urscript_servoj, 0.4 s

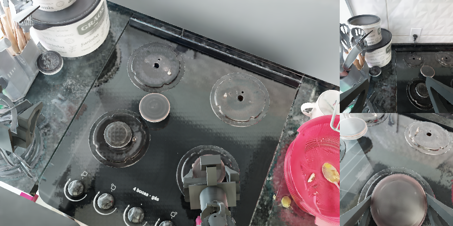R joints 26 -12 9 119 8 -39 18, 422 -133 51, 70 32 -64, 46 -89 6, 79. L joints -44 5 8 -153 10 41 -1, 340 250 301, 93 0 -37, 0 -100 0, 89. Camera 166 -144 1013, 35 15 -93, 40 -91 0
servoj([0.4534, -0.2140, 0.1523, 2.0772, 0.1456, -0.6760, 0.3183]) # right
rq_move(31) # right
servoj([-0.7670, 0.0921, 0.1325, -2.6767, 0.1722, 0.7228, -0.0197]) # left
rq_move(2) # left

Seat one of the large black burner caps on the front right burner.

servoj([0.4512, -0.2173, 0.1488, 2.0465, 0.1471, -0.6447, 0.3182]) # right
rq_move(76) # right
rq_move(3) # left
